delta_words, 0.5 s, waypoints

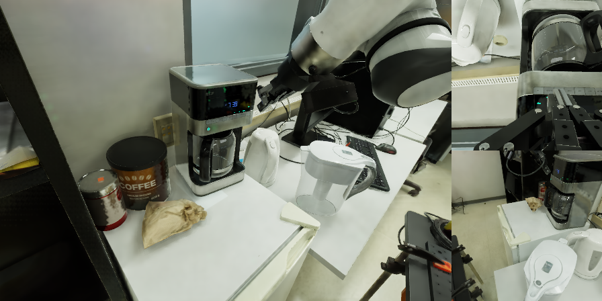R 105 201 518, -34 80 50, -83 0 -55, 0. Camera 518, 3 55 84, 100 -6 0

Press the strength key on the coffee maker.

R left 7 up 3 away 9 tipaway 1 cw 1
